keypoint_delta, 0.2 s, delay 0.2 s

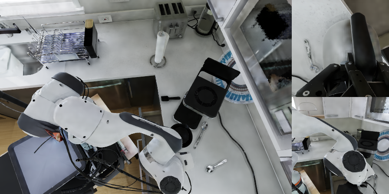R 149 842 59, 21 90 39, -85 -4 53, 28. Camera 1008, 0 92 40, 100 0 0

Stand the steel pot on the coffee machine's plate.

R498477496481496517529499487
